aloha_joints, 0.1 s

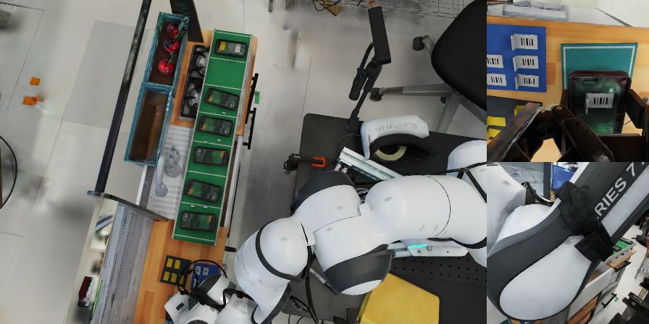R joints 18 63 16 -89 -45 153 57, 572 380 53, 14 1 -99, -13 99 -1, 59. Camera 455 201 1291, 5 -24 -97, -98 -19 0
[0.308, 1.106, 0.284, -1.552, -0.781, 2.674, 0.990, 0.66]

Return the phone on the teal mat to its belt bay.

[0.203, 0.963, 0.316, -1.724, -0.769, 2.688, 0.945, 0.21]
